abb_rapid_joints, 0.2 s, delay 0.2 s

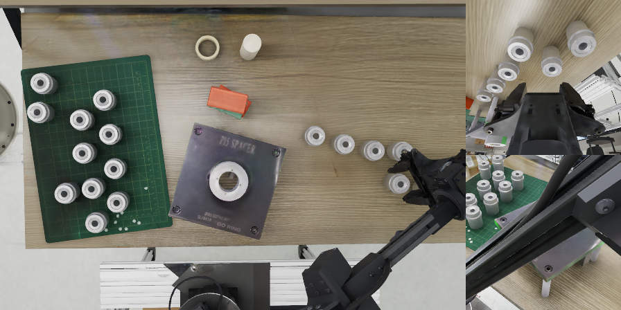R joints -56 42 -31 4 103 5, 228 -310 87, -19 35 -92, -87 -48 0, 44. Camera 311 2 866, -5 -5 -100, -1 -100 5
MoveAbsJ [-55.5,41.9,-30.8,4.4,102.9,4.7], vmax, fine, tool0;
g_MoveTo 44.3;

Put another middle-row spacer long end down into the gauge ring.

MoveAbsJ [-56.7,43.1,-30.2,4.0,100.8,3.5], vmax, fine, tool0;
